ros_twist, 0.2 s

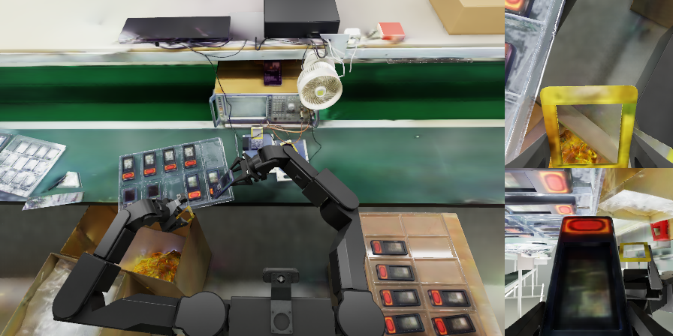R 488 163 898, -23 85 -48, -97 -26 0, 53. L 350 338 844, 27 -47 -84, -87 -48 0, 53. Camera -123 48 1860, 56 3 -83, 2 -100 -3

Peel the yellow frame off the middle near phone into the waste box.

right_twist: {linear: {x: 0.000, y: 0.000, z: 0.000}, angular: {x: 0.00, y: 0.00, z: 0.00}}
right_gripper: {position: 0.042}
left_twist: {linear: {x: -0.088, y: 0.074, z: -0.053}, angular: {x: 0.24, y: 0.06, z: 0.12}}
left_gripper: {position: 0.050}
